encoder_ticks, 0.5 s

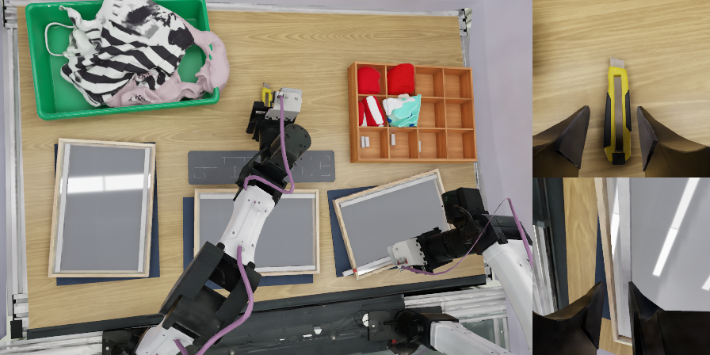R joints -4 87 52 -73 -12 -109, 175 -316 47, -31 23 -92, 94 24 -25, 24. L joints -34 128 80 20 -27 -13, 518 41 38, 90 -6 -43, -7 -100 -1, 47. Camera 304 199 864, 7 -18 -98, -2 -98 18
1998,3038,2642,1213,1915,807,24,1658,3500,2956,2275,1740,1896,47

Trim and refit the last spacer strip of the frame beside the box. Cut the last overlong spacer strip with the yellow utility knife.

1996,3064,2618,1277,1914,805,24,1658,3534,2951,2321,1748,1896,48
